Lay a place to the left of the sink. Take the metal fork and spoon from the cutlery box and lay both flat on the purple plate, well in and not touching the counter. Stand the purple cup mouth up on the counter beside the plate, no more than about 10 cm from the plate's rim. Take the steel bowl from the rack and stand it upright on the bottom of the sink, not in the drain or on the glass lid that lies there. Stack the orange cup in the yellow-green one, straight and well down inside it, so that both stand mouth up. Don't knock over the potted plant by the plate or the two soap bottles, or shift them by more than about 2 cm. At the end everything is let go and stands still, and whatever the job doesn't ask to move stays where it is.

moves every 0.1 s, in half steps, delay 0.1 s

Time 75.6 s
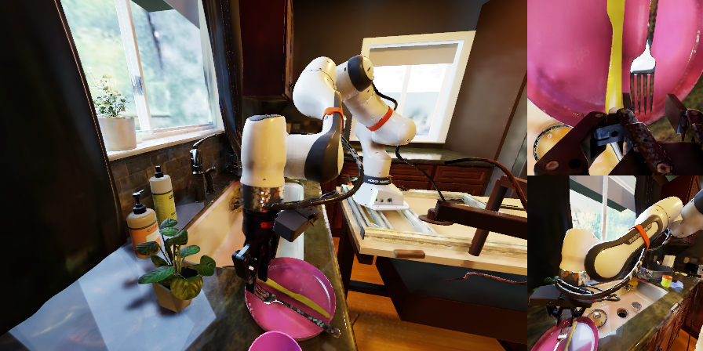C518 R496590329495599484444484419040e564479427

hold
R501476501
R500454503
R500410511
R502374521
R504368573507498498500
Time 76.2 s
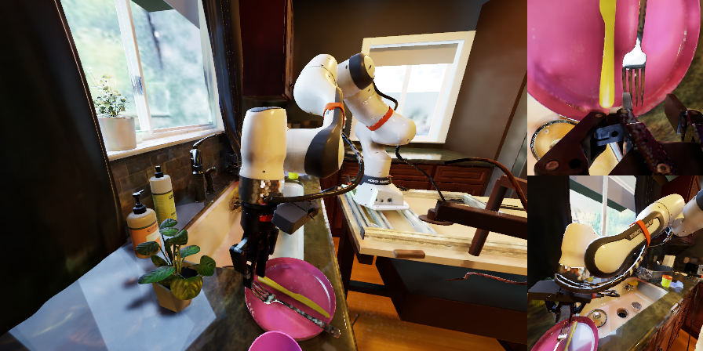C518 R494585329492598483444482419040e565476429

R508376621510496498500
R509400667513494498506
R511420694514490497506
R514432705516490498507
R519436705516488498500e602404567
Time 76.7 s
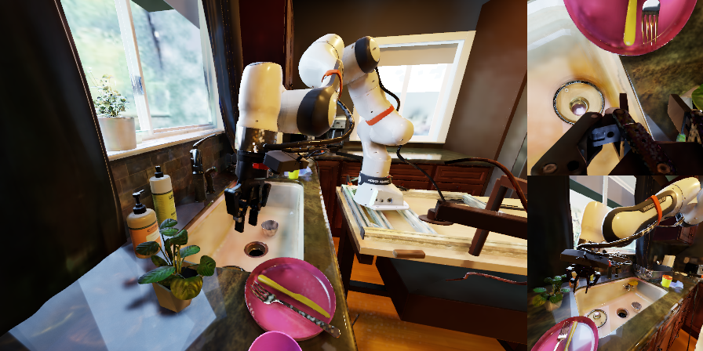C518 R488565350488599488444483419046e574461440

R524438700514488500505
R526438698513488501500
R526440698511488503500
R526444698510490504500
R529452695510490507500
